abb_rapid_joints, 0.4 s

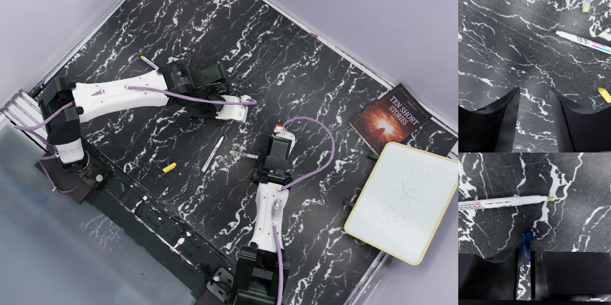R joints 27 106 64 -31 -5 9, 313 -128 25, 24 20 -95, 34 -93 -11, 12. L joints -31 109 88 -52 10 29, 335 95 101, 17 -30 -94, -88 -47 0, 41. Camera 159 -132 1101, 13 11 -99, 64 -77 0
T_ROB_R: MoveAbsJ [26.6,105.5,63.8,-30.7,-4.7,9.2], vmax, fine, tool0;
T_ROB_R: g_MoveTo 11.9;
T_ROB_L: MoveAbsJ [-30.5,109.0,88.2,-52.5,9.6,29.4], vmax, fine, tool0;
T_ROB_L: g_MoveTo 41.0;

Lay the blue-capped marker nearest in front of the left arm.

T_ROB_R: MoveAbsJ [22.8,88.9,52.2,-22.6,-12.3,27.6], vmax, fine, tool0;
T_ROB_R: g_MoveTo 0.0;
T_ROB_L: MoveAbsJ [-35.0,113.3,93.4,-52.9,8.4,25.4], vmax, fine, tool0;
